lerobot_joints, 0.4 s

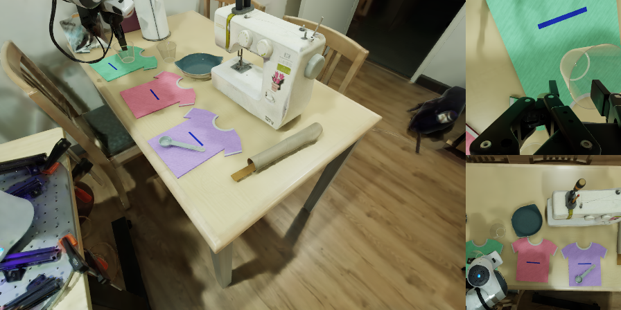R joints 49 43 5 -92 13 150 46, 436 620 102, 2 31 -95, 6 95 31, 40. Camera 351 -428 552, 32 53 -78, 86 -50 1
{"j1.pos": 48.9, "j2.pos": 43.4, "j3.pos": 5.1, "j4.pos": -91.8, "j5.pos": 12.8, "j6.pos": 149.7, "j7.pos": 46.4, "grip.pos": 46}

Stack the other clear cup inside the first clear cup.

{"j1.pos": 50.0, "j2.pos": 43.2, "j3.pos": 4.3, "j4.pos": -92.0, "j5.pos": 12.8, "j6.pos": 150.2, "j7.pos": 48.8, "grip.pos": 45}
